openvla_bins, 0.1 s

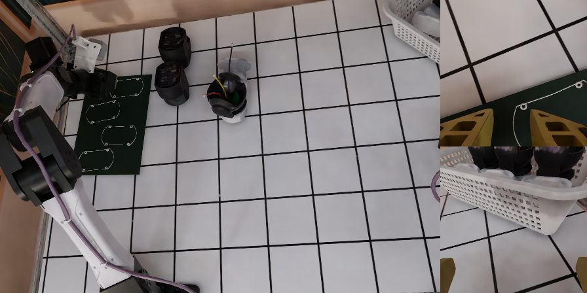R 495 -39 786, 27 -77 57, 96 19 -19, 93. L -288 -174 1063, 36 -24 90, 91 29 -29, 25. Camera 877, -20 -37 -91

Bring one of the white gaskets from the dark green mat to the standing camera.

128 128 128 128 128 128 255 129 129 130 127 128 128 68
